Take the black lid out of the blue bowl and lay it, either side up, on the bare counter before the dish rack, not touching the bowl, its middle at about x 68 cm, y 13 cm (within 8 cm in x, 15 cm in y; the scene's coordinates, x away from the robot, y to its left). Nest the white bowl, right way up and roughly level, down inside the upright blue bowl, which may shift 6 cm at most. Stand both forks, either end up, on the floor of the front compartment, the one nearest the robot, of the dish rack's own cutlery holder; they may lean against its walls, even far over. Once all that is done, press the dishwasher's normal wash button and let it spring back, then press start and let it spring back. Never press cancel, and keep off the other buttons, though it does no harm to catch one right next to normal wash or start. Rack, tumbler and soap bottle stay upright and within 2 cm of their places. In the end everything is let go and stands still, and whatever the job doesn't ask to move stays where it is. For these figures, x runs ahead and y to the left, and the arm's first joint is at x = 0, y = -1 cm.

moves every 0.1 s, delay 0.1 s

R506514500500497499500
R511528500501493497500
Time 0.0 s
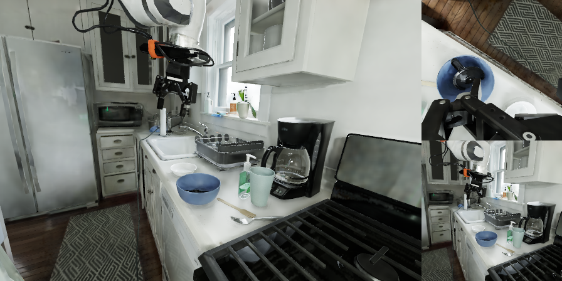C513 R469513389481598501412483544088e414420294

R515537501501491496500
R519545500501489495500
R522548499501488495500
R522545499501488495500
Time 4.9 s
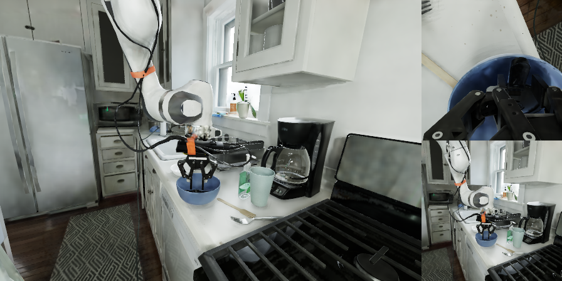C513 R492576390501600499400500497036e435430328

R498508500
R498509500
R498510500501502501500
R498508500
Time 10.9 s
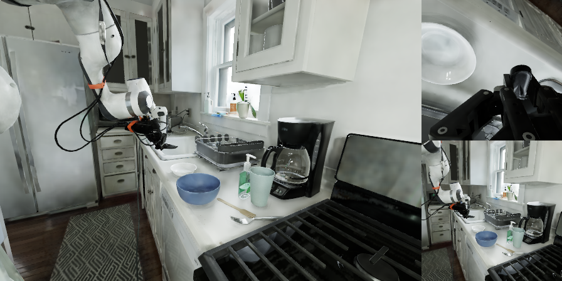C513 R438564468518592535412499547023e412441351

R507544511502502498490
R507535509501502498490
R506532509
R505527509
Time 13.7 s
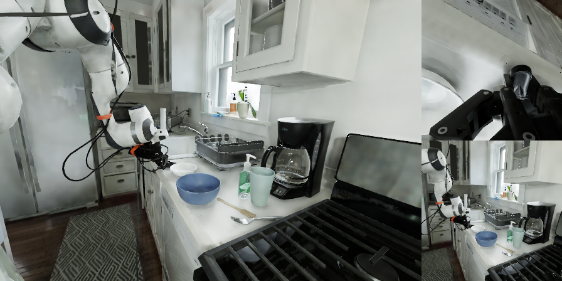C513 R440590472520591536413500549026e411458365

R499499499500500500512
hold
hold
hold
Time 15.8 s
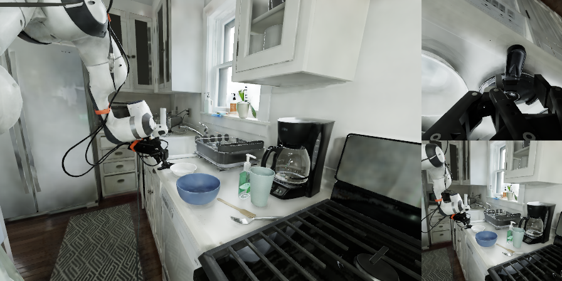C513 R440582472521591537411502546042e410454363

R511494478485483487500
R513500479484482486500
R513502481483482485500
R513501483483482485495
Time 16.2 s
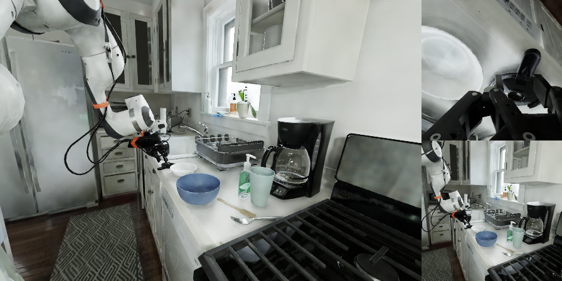C513 R443579466528591529407518531042e409450359

R513500485484481485495
R513498486484481485494
R515498487484481485500
R514498488485483486500
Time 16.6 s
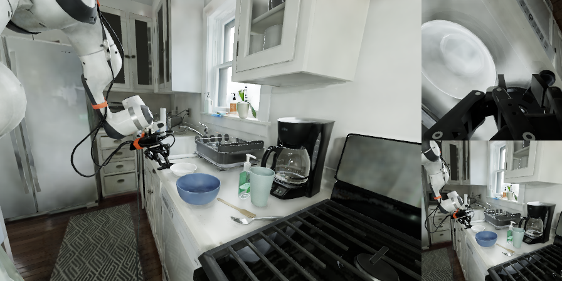C513 R446580461536590522407535511035e407450359

R513498490486484487500
R511498491488486489500
R510498492489488490495
R509499492489489490495
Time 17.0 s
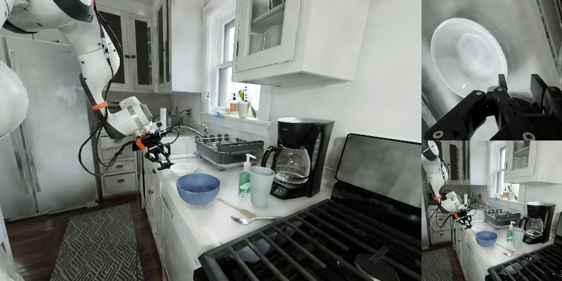C513 R449580458544588518411545493034e405449359

R509500492489489490500
R508500494490490491500
R506500496493493494500
R505501499495496496500
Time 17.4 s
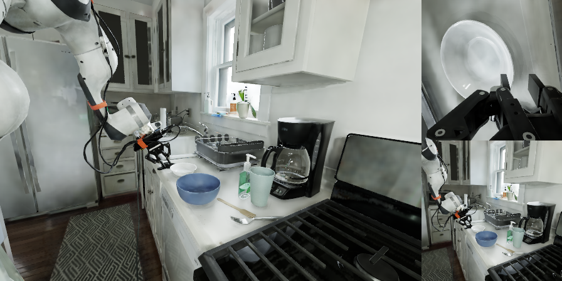C513 R451580456549586516416551481029e403449358

R504501500496497497500
R504501500496498498500
R503501501497498498500
R502501502498499498500
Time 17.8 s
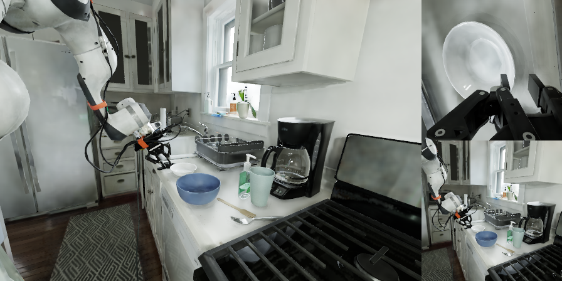C513 R451580455550585516417552478029e403449358

R501500503
R501500504
R501500504
R501501504
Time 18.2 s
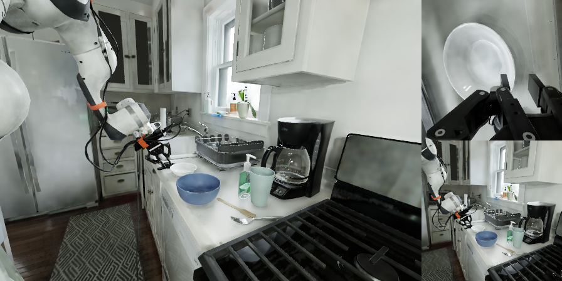C513 R452580455551585514418553477029e403449358

R501501502
hold
hold
hold
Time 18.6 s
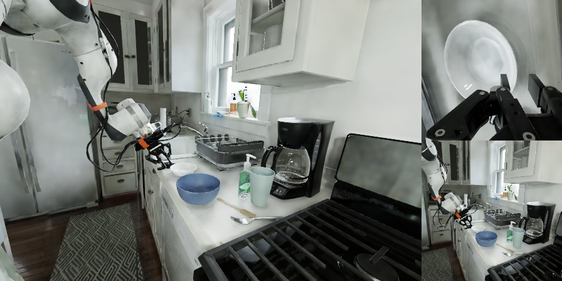C513 R452580456551585514419553476029e403450359

hold
R502504501
R505509501
R507513502
R508515503
R507514504
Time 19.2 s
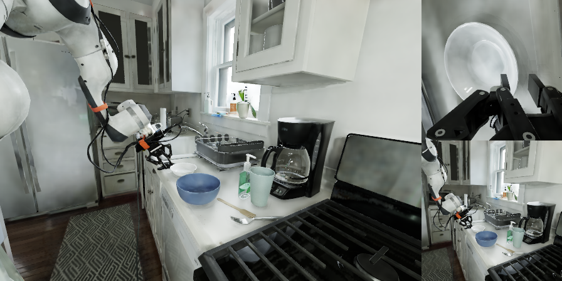C513 R453581455552584514419554476029e403451360

R505511505
R505510506502500503500
R505510506502500503500
R505511506502500503500
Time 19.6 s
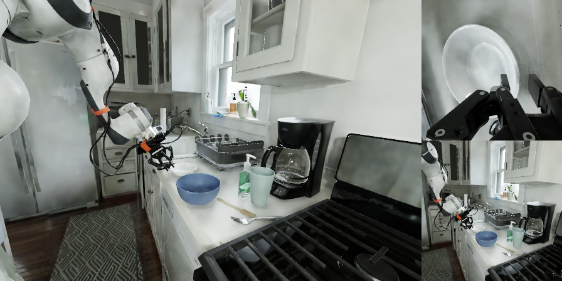C513 R455584455553584513420555476029e402453361

R504512506502500503500
R502510506502500504500
R500508505503500504500
R498506505503500504470
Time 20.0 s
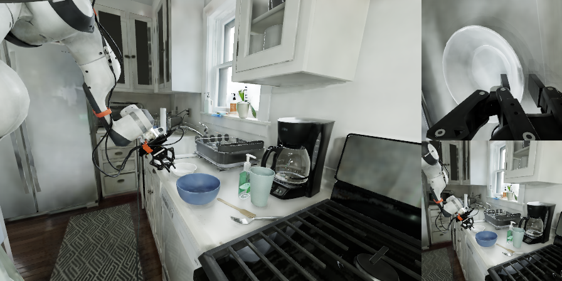C513 R457586456554583512420555476029e403455363

R497505504503500504470
R497505504502500504473
R498505504502500504483
R498504503502500503492
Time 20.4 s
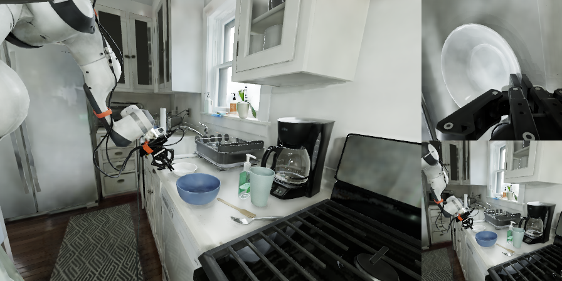C513 R457586456553584513420555476007e403455363

R498505501501500503494
R497505499500500502494
R496505498500500502494
R496505498
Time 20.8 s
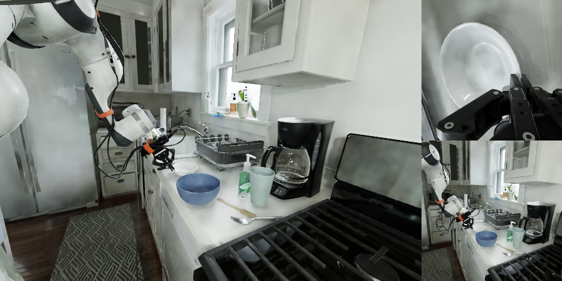C513 R457586457552584514419554477006e404455363

R496504498
R496504497
R496504497
R496504497
R496504497
R496504497
R496504497
R496504497
R496504497
R496504497
R496504497
R496504497
R496504497
R496504497
R496504497
R496504497
R496480497
R497456497
R498436494
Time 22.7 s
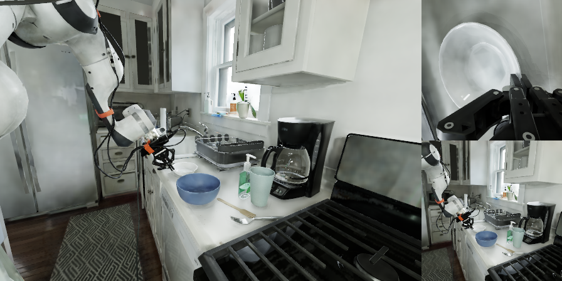C513 R457585458551585515418553478006e405454362

R502419489
R509422470497500500495
R513431455496501501495
R517451442496501502495
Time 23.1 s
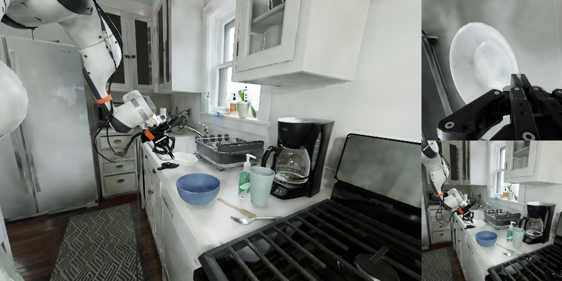C513 R457569459550585517418553478005e407446356

R520467436496501502495
R522477433496500501495
R516483448497499500495
R515484451498499501495
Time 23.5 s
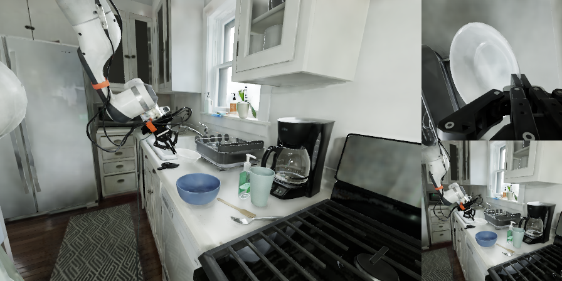C513 R463561446547587514416549478005e411436345

R516484452
R519484448499498501495
R516485455
R516485453499499501495
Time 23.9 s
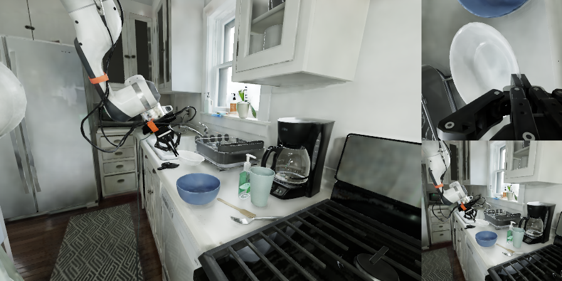C513 R467560434546588512415548477005e414431338

R516484452499499502495
R518484448
R515485456
R515486454500498502495
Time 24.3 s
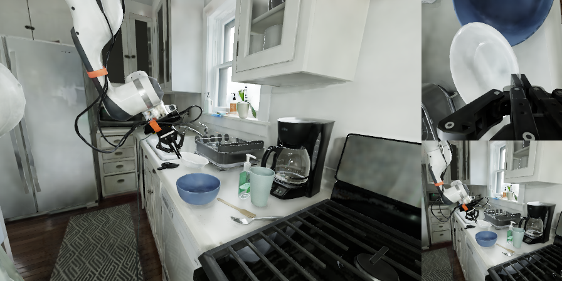C513 R472558423544589511414546477005e417428331

R515486453
R517486449500498502495
R514487456
R512496456500498502495
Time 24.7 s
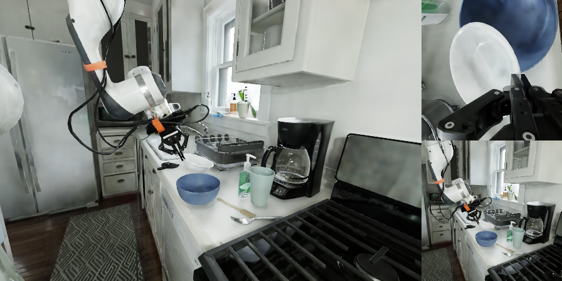C513 R478557412543590511413544477005e420425323

R512505457
R509507463500498502495
R506517473
R502523484
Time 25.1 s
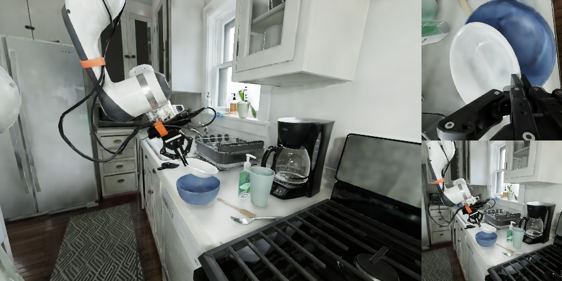C513 R481559403541591511413542476005e423423318

R501525491
R502526494
R504527496
R506525497
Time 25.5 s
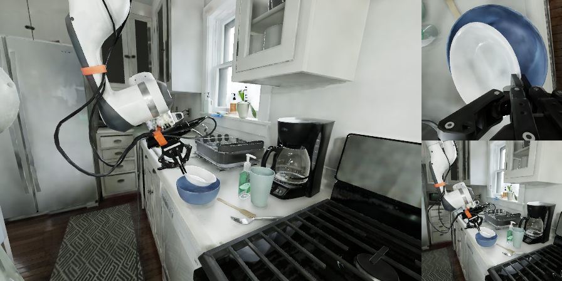C513 R480566400539591512412540475005e423425322

R508522498
R510518499500501497495
R511513500500501497495
R511510501500501497495
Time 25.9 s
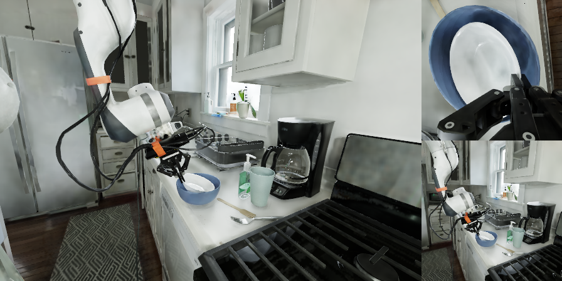C513 R479574399538592512412540475005e423428330

R511507501500501497495
R510504501500500497495
R510504500500500497495
R510504500500500497495
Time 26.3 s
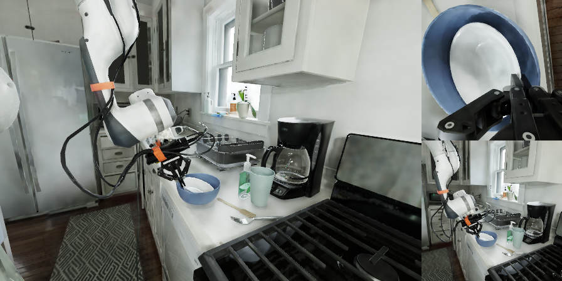C513 R479578399538592511412539475005e423430334

R509502500500500497495
R509501500500500497495
R508500499500501497495
R508500498500501497495
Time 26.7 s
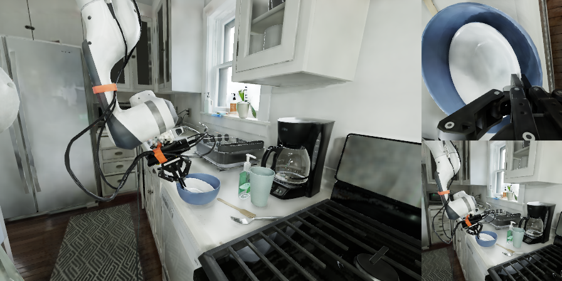C513 R480579400538592512412540475005e423431336

R507500497499500497495
R507500497499500497495
R506499498
R504499499
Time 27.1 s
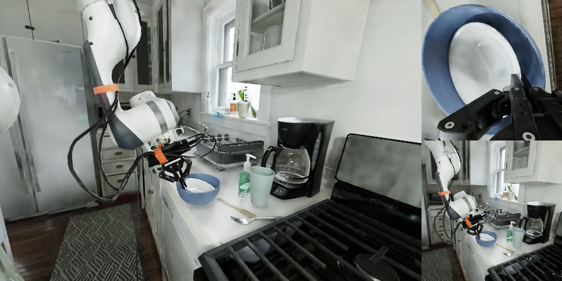C513 R481579399539591512412541475005e422431337

R502498500
R501498500
R501498500
R501498500
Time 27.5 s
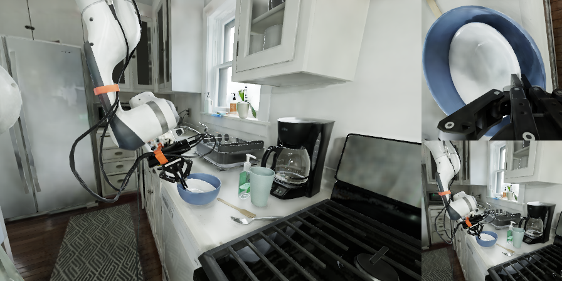C513 R481579399540591512413542475005e422432338

R501498500
R501498500
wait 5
R500499499500500500514
R500499499500500500513
R500499499500500500513
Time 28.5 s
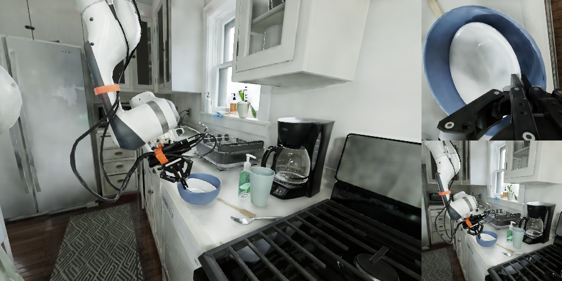C513 R482579400540591512413542475009e422432337

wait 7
R499500499
R499500498
R498500498
R499500498
R499500499
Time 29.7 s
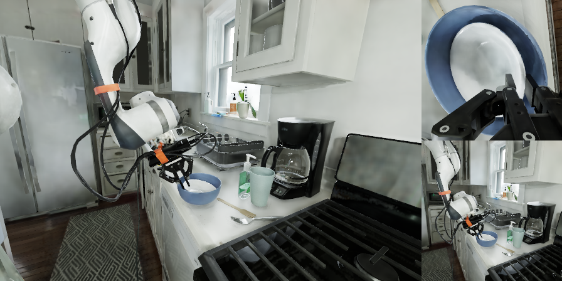C513 R482579400541591512413542475018e422431337

hold
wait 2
R498481498
R495460497500502500500
R504458493502507502500
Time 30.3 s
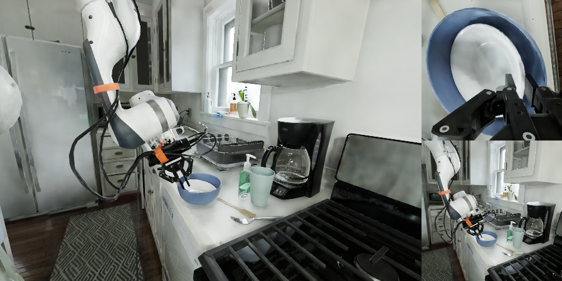C513 R482577399541590511413543476018e422430335

R512463490505512505500
R524478484507517507500
R532491481507521507500
R537500481507522507500
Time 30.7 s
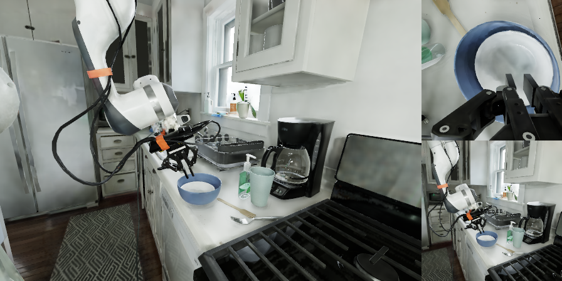C513 R487566396540591510409541490018e424425324

R538503484507523507500
R538505488508522506500
R540505491509522506500
R542506493509522505500
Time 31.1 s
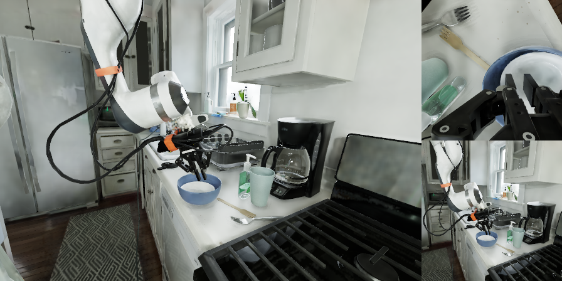C513 R498566388535593506407534517018e427425321

R545506495509522505500
R548507496509522504506
R549508496509522504506
R550508496509522504506
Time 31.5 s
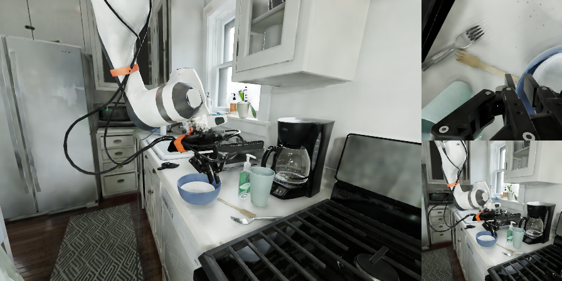C513 R509565383530595506413525542022e430426322

R551509495508523504500
R551509495508523504500
R550510494507523504500
R549511493507523505505
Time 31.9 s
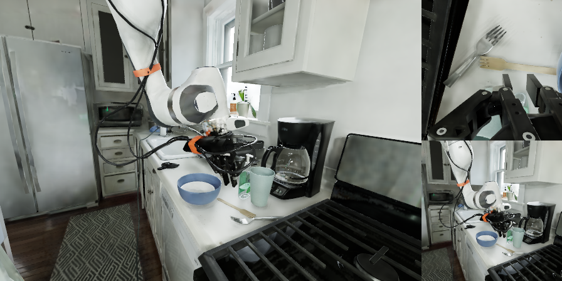C513 R522565379527596508425516564025e435428323

R549511493507523505505
R549512493507523506506
R549513493507523506500
R544525497505519505500
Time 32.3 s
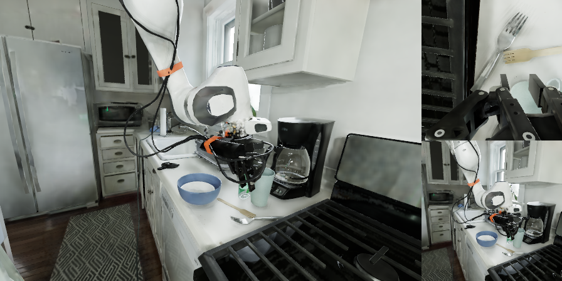C513 R534565374524597509443507582031e441431325

R539535501504514504500
R528537506502509503500
R521540509501505502500
R516539510
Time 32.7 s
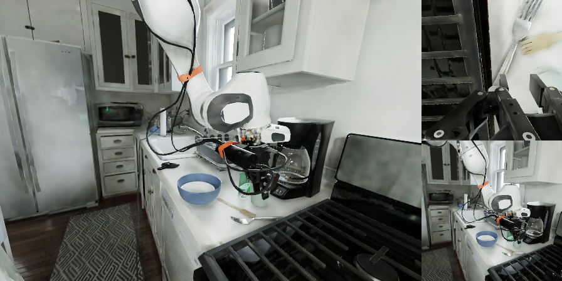C513 R543570371522597510456501590032e448435327

R514536510
R514532509
R515528508
R514525507
